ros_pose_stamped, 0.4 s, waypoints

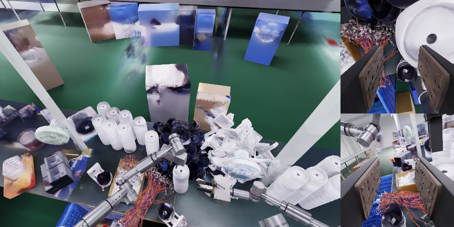R 297 -165 398, 24 97 0, 94 -23 -27, 34. L 436 -25 374, -1 0 -100, -48 -88 1, 34. Camera -66 -12 1433, 66 0 -75, -2 -100 -2
right_pose: {position: {x: 0.2968, y: -0.1649, z: 0.3977}, orientation: {x: -0.611, y: -0.358, z: -0.492, w: 0.507}}
right_gripper: {position: 0.0339}
left_pose: {position: {x: 0.4363, y: -0.0247, z: 0.3738}, orientation: {x: 0.969, y: -0.246, z: -0.005, w: 0.002}}
left_gripper: {position: 0.0338}

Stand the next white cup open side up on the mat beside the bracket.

right_pose: {position: {x: 0.3007, y: -0.1654, z: 0.3992}, orientation: {x: -0.611, y: -0.358, z: -0.495, w: 0.504}}
right_gripper: {position: 0.0347}
left_pose: {position: {x: 0.4431, y: -0.0313, z: 0.3748}, orientation: {x: 0.969, y: -0.249, z: -0.004, w: 0.004}}
left_gripper: {position: 0.0322}
